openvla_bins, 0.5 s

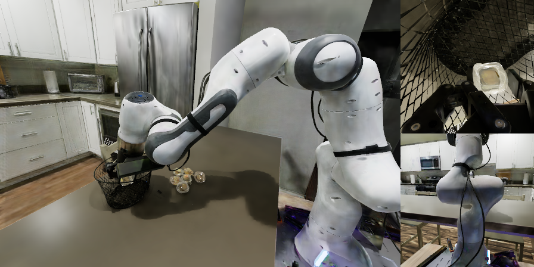R -274 168 608, -35 76 54, -79 7 -61, 51. Camera 408, 7 -94 -34

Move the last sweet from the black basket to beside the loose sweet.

133 121 124 128 128 128 103
